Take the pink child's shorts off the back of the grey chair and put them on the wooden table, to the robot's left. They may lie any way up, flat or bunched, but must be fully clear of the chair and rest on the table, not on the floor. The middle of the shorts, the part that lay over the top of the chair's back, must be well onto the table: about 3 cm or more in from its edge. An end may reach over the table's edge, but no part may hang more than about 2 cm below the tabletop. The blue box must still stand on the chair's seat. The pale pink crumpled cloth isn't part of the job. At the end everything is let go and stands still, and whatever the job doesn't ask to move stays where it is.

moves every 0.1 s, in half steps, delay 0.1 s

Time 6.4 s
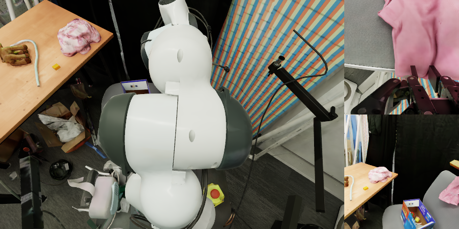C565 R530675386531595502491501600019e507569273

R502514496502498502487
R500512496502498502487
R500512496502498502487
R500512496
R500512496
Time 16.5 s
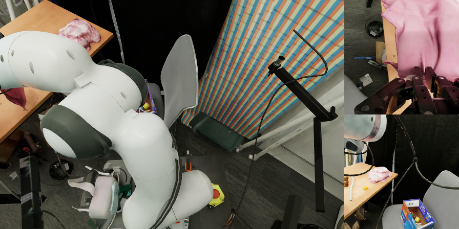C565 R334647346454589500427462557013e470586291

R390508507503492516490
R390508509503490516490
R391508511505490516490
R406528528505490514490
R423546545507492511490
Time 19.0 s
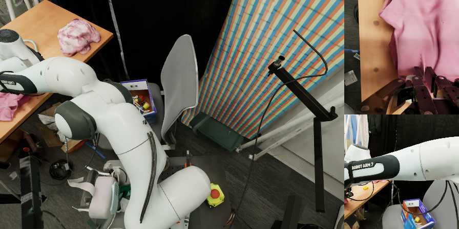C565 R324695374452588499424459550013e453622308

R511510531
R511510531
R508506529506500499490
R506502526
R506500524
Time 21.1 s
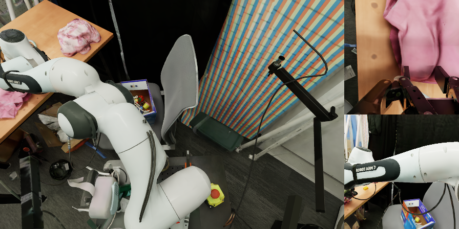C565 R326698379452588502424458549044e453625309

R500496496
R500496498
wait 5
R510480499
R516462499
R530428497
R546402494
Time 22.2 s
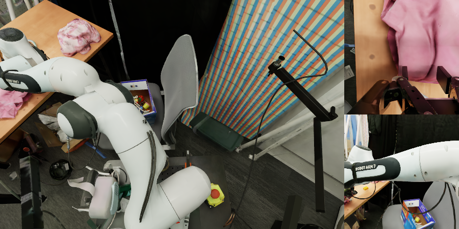C565 R325695380452588502424457549047e454623309

R559386491
R569378484
R565398481494500497500
R556420479494500497500
R540458479494500497500
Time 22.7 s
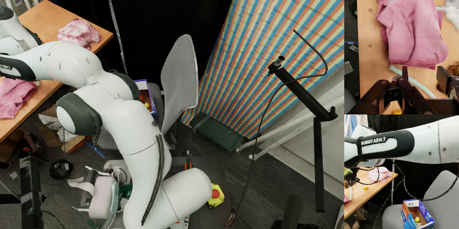C565 R332673381451587504425456548047e460611308

R526488480
R517506483
R513510485
R511508489
R511504491
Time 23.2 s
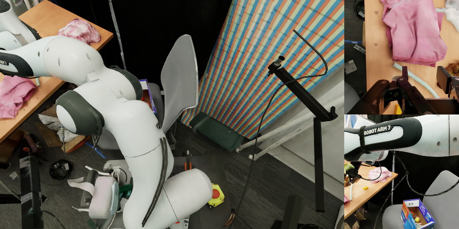C565 R335669379452588503424457548047e463606307

R509500493
R506498496
R502496498
hold
hold
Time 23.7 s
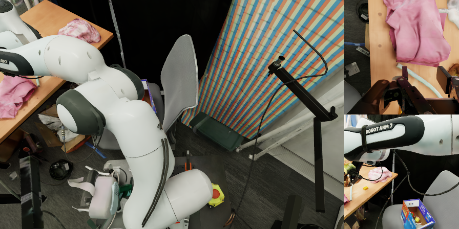C565 R337670378453588501424459550047e464605306

hold
R496502502
R496500502
R496500502
R496500502
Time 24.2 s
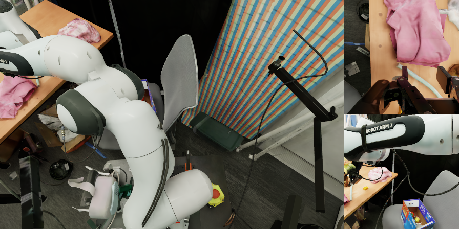C565 R337670378453588501424459550047e464605306

hold
hold
hold
hold
hold
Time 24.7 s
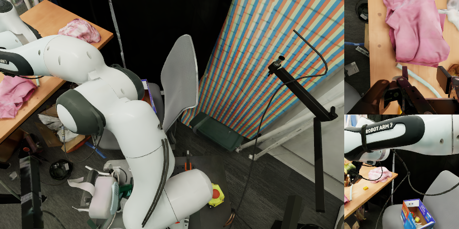C565 R337670378452588501424458550047e464605306

hold
hold
hold
hold
hold
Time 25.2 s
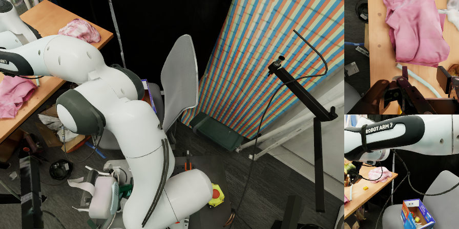C565 R337670378452588501424458550046e464605306

done
